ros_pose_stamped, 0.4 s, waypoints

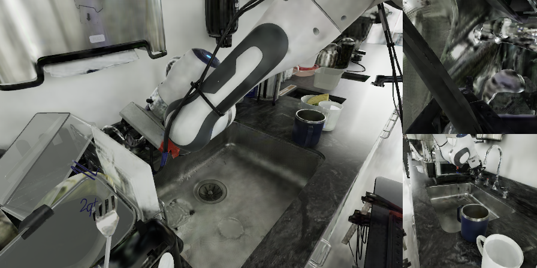R 804 221 84, 65 22 -73, 69 24 69, 60. Camera 310 518 441, 53 -66 -53, -80 -60 -4
pose: {position: {x: 0.8038, y: 0.2211, z: 0.0840}, orientation: {x: 0.540, y: 0.756, z: 0.300, w: 0.217}}
gripper: {position: 0.0597}

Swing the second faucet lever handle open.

pose: {position: {x: 0.7870, y: 0.2127, z: 0.0819}, orientation: {x: 0.478, y: 0.790, z: 0.271, w: 0.273}}
gripper: {position: 0.0604}
